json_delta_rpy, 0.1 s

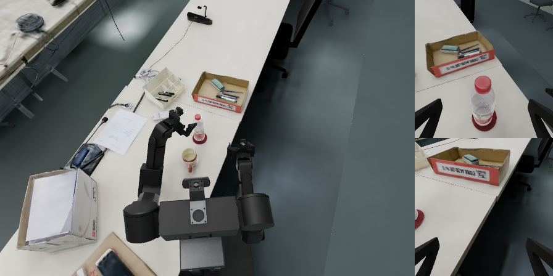R 449 -227 113, 93 1 -36, -1 -100 -3, 99. L 528 37 272, 61 -69 -40, -75 -66 0, 99. Camera -199 -34 1324, 50 -2 -87, -6 -100 -2

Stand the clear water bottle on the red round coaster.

{"done": true}
